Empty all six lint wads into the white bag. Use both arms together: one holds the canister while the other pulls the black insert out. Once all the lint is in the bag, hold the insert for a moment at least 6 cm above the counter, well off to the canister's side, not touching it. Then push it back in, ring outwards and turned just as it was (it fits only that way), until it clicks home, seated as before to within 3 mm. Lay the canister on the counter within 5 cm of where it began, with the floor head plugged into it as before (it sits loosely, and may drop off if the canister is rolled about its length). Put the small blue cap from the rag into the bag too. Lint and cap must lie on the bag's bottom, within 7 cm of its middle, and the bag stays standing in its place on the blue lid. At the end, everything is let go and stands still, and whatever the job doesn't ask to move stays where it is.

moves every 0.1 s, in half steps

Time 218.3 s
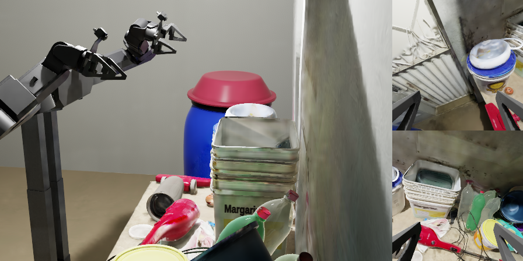C519 R446586620591533475484472405099e358601579 L485588764590535474463532413099e432601846

R516528498499490504495 L499530488509510502500
R531556498496478507495 L499556482516516504500
R540596479498474517486 L497606476526524512500
R550608470499470519489 L496628470532532512500
R556622464498468521486 L494644471535532515500
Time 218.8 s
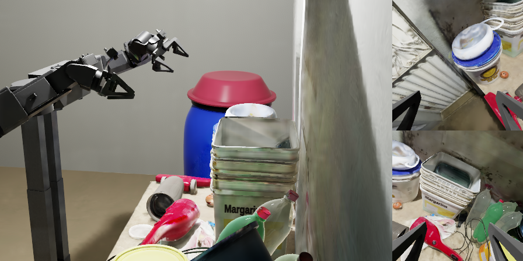C519 R456603623593538501515465408081e352605579 L484607755581544461442547433099e431603847

R560624463498466523492 L494642464535534515500
R561624458498470523487 L492642463535534515500
R567620457497470519491 L496640462535534513500
R569622464495466520486 L492636455533532514500
R575624471495464520490 L487634445531532516500
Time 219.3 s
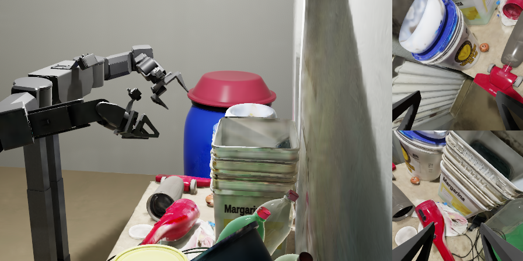C519 R470633619578553532554466423059e360607578 L481641744562564454422557473099e440607842

R574622467495466518486 L473632439531532514500
R575624465495468518491 L471628440528528511500
R574624467493468521487 L455626434524528512500
R576624469493466521491 L448620433524526510500
R575618477494472516487 L448616433522522511500
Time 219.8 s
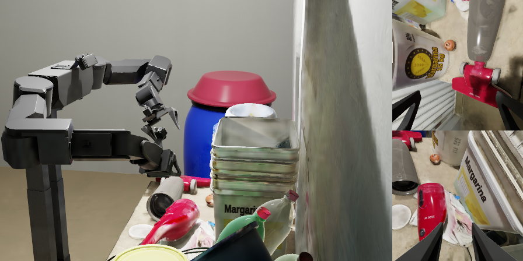C519 R485663616553566553583471453037e388613580 L471671728546578457416554508099e462618825

R574614484495480514492 L459610433517520510500
R561606502497486511500 L487602444510512508500
R560596515498494509500 L517594456507504504500
R550588530500496506500 L532580473507498502500
R549586536 L535566478
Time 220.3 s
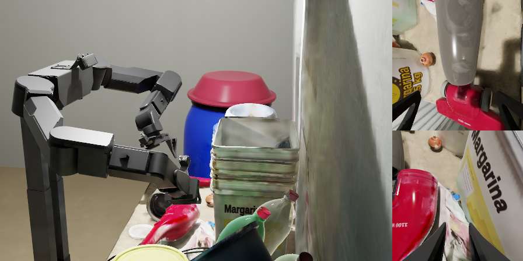C519 R500685620543569558589476463030e412622589 L470692715539582459415550519099e473631808

R539576537 L520538490
R530564533 L510518499
R526552528 L502506501
R526550526 L502504499
R524548529 L502506499
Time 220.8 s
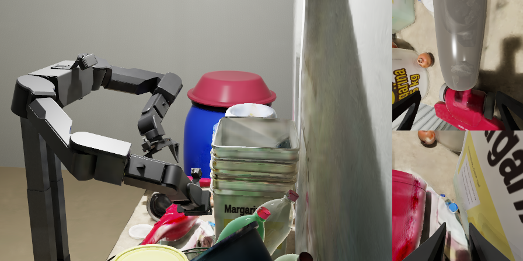C519 R508698627543569558589476462030e422629597 L472695714539583460415549519099e473633806

R522548527 L502506499
R512532515 L500504500
R502518506
R498508499
R499506496
R498506499
R499506496
R498506499
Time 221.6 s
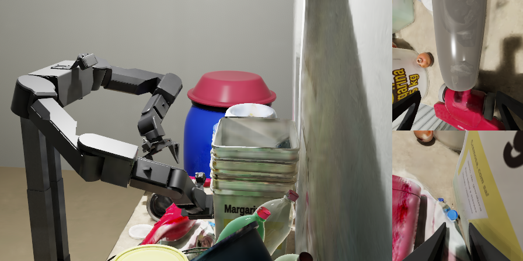C519 R510702630542570558590477462030e426631600 L472695714540583460415549519099e473633805

R498506499
R498504501
hold
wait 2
R498510509 L507522488
R495518514 L513542473
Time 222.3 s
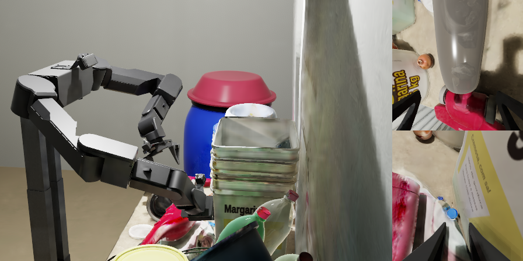C519 R510704630543570557589476462030e426632600 L472697712540582460415550519099e474635804

R492526523 L519562470
R495524528 L526564472
R503516532 L530560479
R509512533 L529554484
R511512526 L523540487
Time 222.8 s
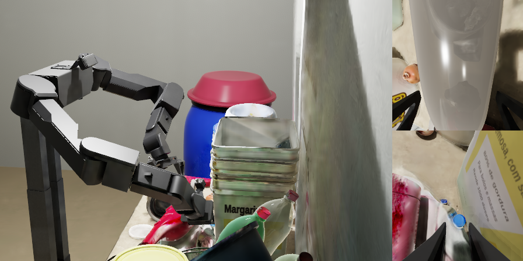C519 R510709634542570557590477463030e427635602 L477711705539583460415550519099e475641795

R511512516 L519532493
R508512506 L512516497
R508510506 L505508503
R504506507
R502504506
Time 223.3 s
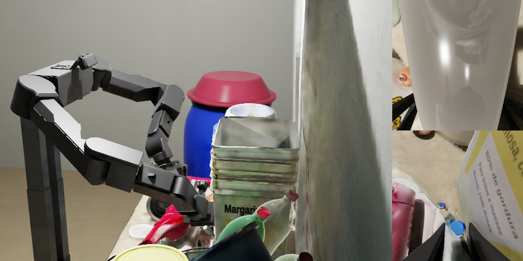C519 R512711635542570557590477462030e429636604 L479713704540583460415550518099e476643793

R502502506
R501502504
R502502506
R500502506
R502500506500500500482 L501500502500500500460
R499500504500500500482 L501500502500500500460
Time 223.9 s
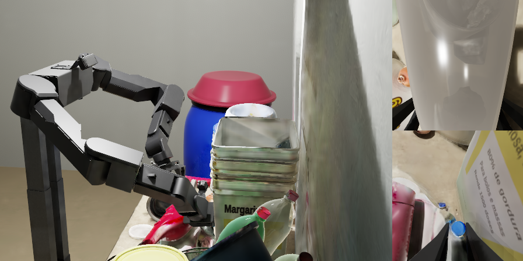C519 R512711635542571557590477462020e429636605 L479714704539583460415549519082e476643793

R501498504500500500491 L501500502500500500460
R501496504 L502500501500500500460
R501496504 L502500501500500500460
L502500501500500500460
R501490498502500499505
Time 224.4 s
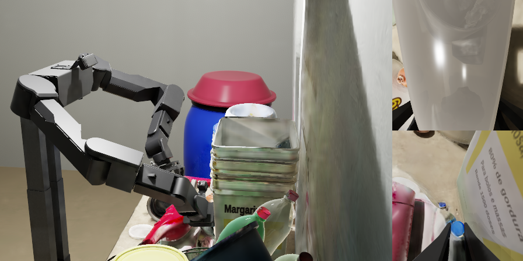C519 R512711635542571557590477462018e429636604 L479714704539583460415549519079e476643793

R499486496
R496472487
R491460484
R481442470
R477420454
R466404445
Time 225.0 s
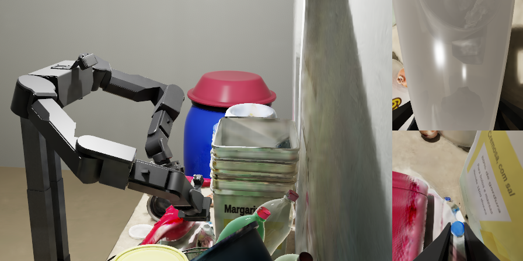C519 R507703631540572557590479462018e423631598 L479714704539583460415549519079e476643793

R455402448
R450414456
R453424465
R473450485
R491470496
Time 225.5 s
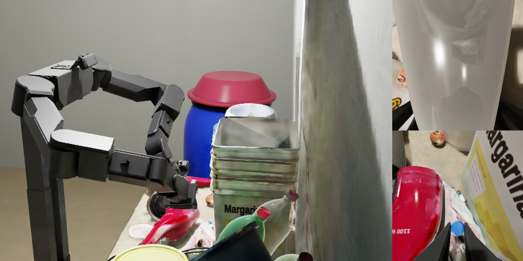C519 R497689622541571557590478462018e411624589 L479714704539583460415549519079e476643793

R499484502
R501486502
R501486502
R502486499
R502486501
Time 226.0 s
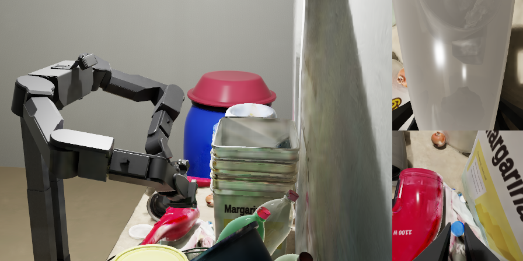C519 R497688623541571557590478462018e410623588 L479714704539583460415549519079e476643793

R501490498
R499496498
R497500497
R499500496
R499500496
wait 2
R500474516501506502500
R501446535503514503500
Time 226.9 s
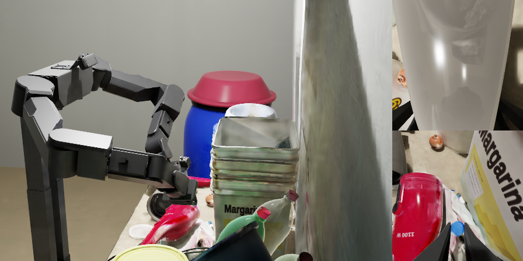C519 R497685624543571556588481457018e409622588 L479714704539583460415549519079e476643793

R501410562504516501500
R497390580507518502500
R493382593507514502500
R492382598507516504500
R490382600507516504500 L499496502496500501490
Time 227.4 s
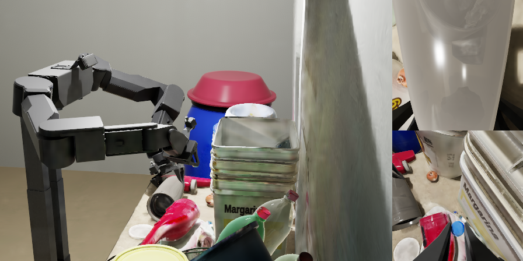C519 R499657640551571549576489435018e406614586 L479714704539583460415549519079e476643794

R488382601507516502500 L497490503494502500490
R501386608507516502500 L491488505494504500490
R511390622507514502500 L487488504494504502490
R538410637507512502500 L482488503492504502490
R554428637507512502500 L478486502492506502490
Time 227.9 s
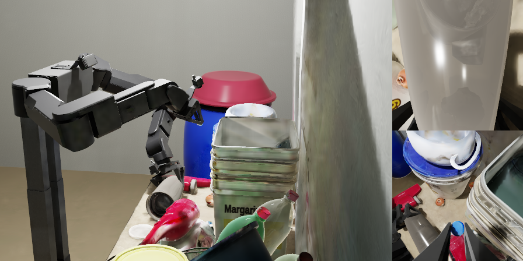C519 R504631662559570540559497419018e417605593 L478714705537582456415549520079e475642795

R579460628506514507500 L474488503492506502490
R598478616505516505500 L473488501492506502490
R616494599506520507500 L471488500490506503490
R617502592506520507500 L468488498490508503490
R621504587504522505500 L466488499491508505490
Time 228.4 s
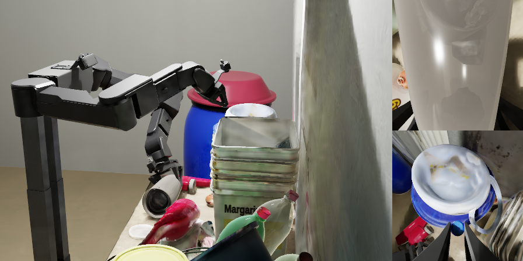C519 R527626691560571537547506412018e442601619 L476713706536580452416550521079e474642798

R621504587504522505500 L464488497493508504490
R621508585504522505500 L470488496495506504490
R617514580502522506500 L474490495495504504490
R593544551501520504500 L478488494495504504490
R570572526499518502500 L478488494495504504490
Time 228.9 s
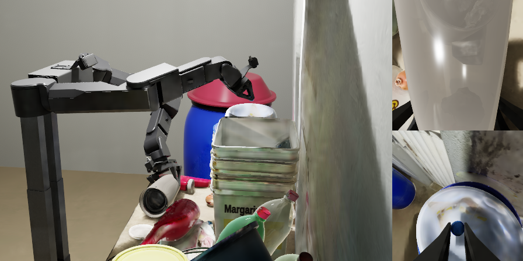C519 R550627713563570533537510408018e456599652 L475713706534580451416550523079e474642799

R541588499497512505500 L479488493494502502490
R525602487497510505500 L479488493494502502490
R509584493497504503500 L484490494494504502490
R499562504 L493492496
R502532506 L501494498
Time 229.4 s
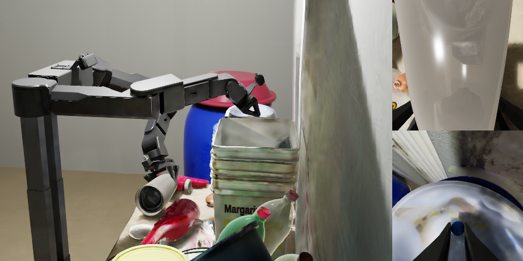C519 R555642711564571530532511406018e457606657 L472712706532579448416549523079e474642800

R500518506 L501496498
R499516504 L501496498
R499516504 L501496498
R500516506 L501496498
R500516506
R500514506499500502514
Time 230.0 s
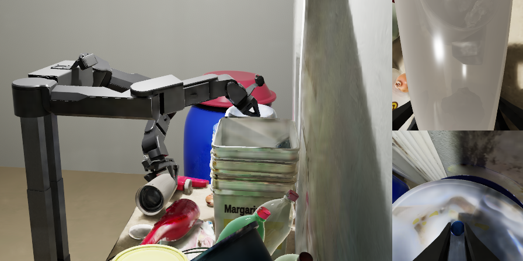C519 R555643711564571529532510406019e457607657 L472712705533579448416549522079e473642800

R499510504498500501513
R502504499498500501508
hold
hold
hold
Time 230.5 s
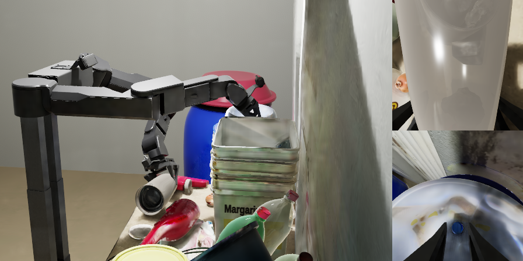C519 R555644711563572529532509406029e457607658 L472712705533579448416549522079e473642800

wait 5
R495472497
R493444496
R480404487503498497500
R466364482504494493500
R433392446511486487500
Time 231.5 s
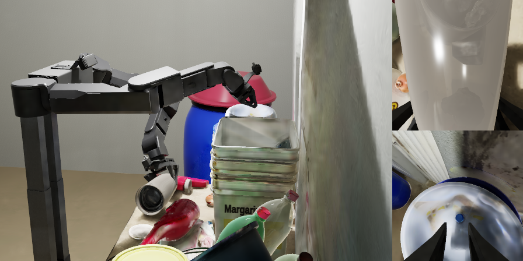C519 R550629709563572529534509406029e455602650 L472712705533579448416549522079e473642800

R405442418512482484500
R383488406513478488500
R371506417513474488500
R367498433513472486506
R369488432513474486505
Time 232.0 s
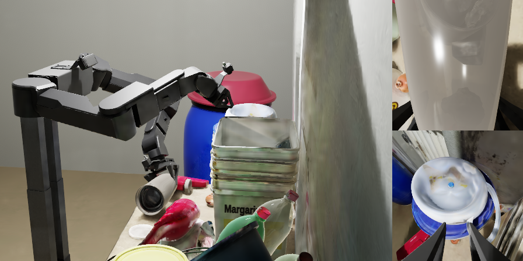C519 R525626686565561546549513414032e437609612 L472712705533579448416549522079e473642800

R374488425513476486505
R377496416513478486500
R376512418512478484500
R375522422514478484500
R376548435515476486500
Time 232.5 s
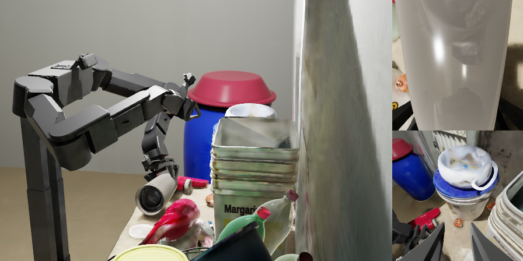C519 R497629667560545566568514428034e409619588 L472712705533579448416549522079e473642800

R382562441514474484500
R390584456515474486500
R402594461512478484500
R407604472513478486500
R415606471513478488500
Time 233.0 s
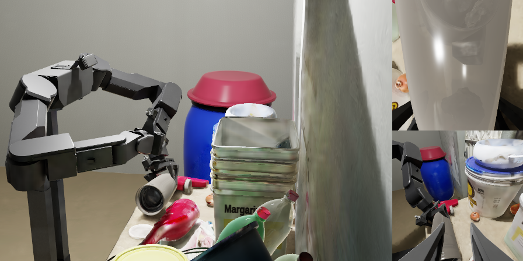C519 R470651661545525586588508452034e385630580 L472712705533579448416549522079e473642800

R424610467513480488500
R432610463513482486500
R440610465511486489500
R454608469511488493500
R482602480507494496500
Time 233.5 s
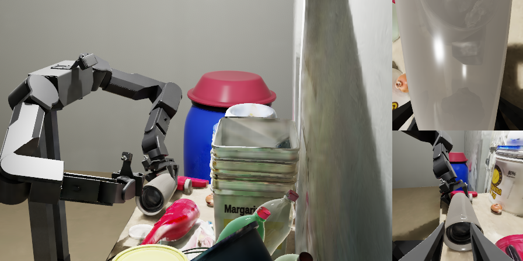C519 R452680655529511595596501471034e378642582 L472712705533579448416549522079e473642800

R509598495506500498500
R521586500
R524576497
R520560499
R516552504
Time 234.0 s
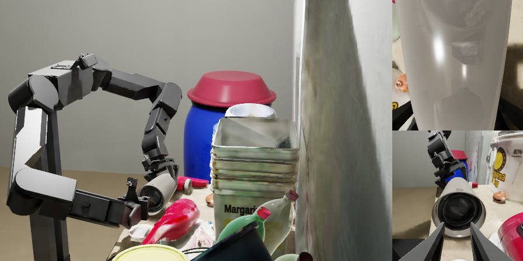C519 R456699656529509595596500471034e384653587 L472712705533579448416549522079e473642800

R507530502
R502512499
hold
R499500496
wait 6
R504506513503498497500
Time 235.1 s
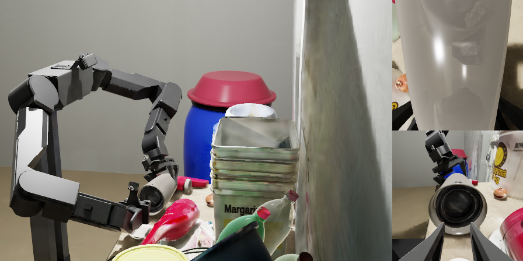C519 R456702657529508595596500471034e385656589 L472712705533579448416549522079e473642800

R507512527507496496500
R511514540
R512510551
R509504549
R512498553
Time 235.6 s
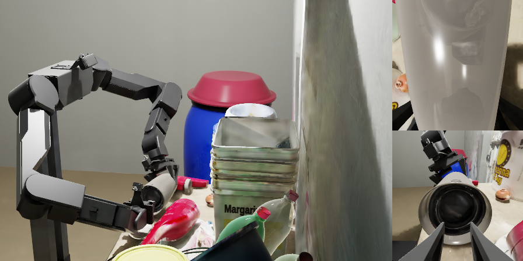C519 R460705663529508595596499471034e389660592 L472712705533579448416549522079e473642800

R509496554
R506492552504496501500
R502490543
R502490537506496498500
R500490529506496498500
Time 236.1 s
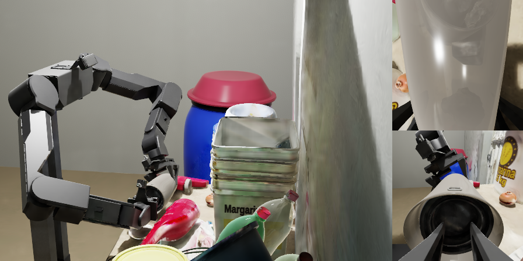C519 R462706671529508595596500471034e391662594 L472712705533579448416549522079e473642800

R499492525
R498492517
R498490517
R498490517
R498490515
R498490515
R498490515
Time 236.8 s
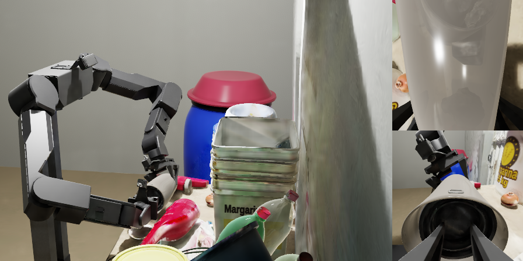C519 R462705672528507596596500472034e392663595 L472712705533579448416549522079e473642800

R499490513504498499540
R500494506502500499540
R501498502500500500540
R501498502500500500540
R501498502500500500540
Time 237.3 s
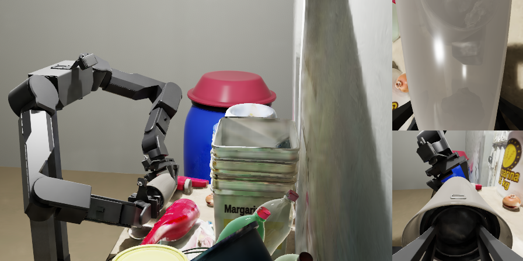C519 R462705673528506596596500472050e392663595 L472712705533579448416549522079e473642800

R500498500500500500540
R499498498500500500540 L500500500
R499498496500500500540 L501502502
R498498494500500500540 L501502504
R496500493500500500540 L502502506
R498500492498502501540 L502500508
R498500492496504501540 L502502508
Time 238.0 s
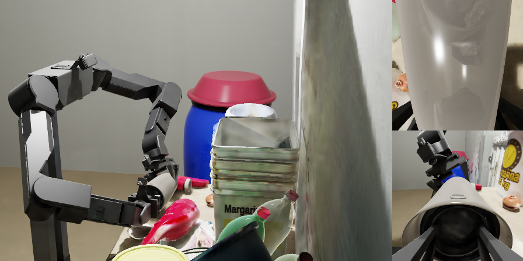C519 R462705674528507596596500472050e392663595 L472711706532579447416549522079e473642800

R498498492498506501540 L502502506
R497500490498506501540
R497502490496506501540 L501502504
R499502488496506501540 L503502503
R501502487498504501540 L503502503
